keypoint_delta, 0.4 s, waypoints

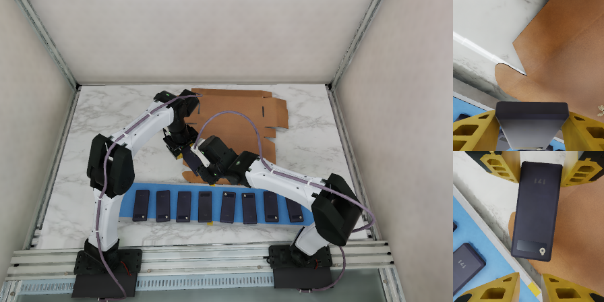R -41 843 419, -43 81 40, 68 0 73, 16. L -110 875 500, 13 99 -8, 78 -6 63, 45. Camera 977, 3 87 50, 100 -4 0

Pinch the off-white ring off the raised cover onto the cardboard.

R497508505503497510499497502 L499497495461501452533493507
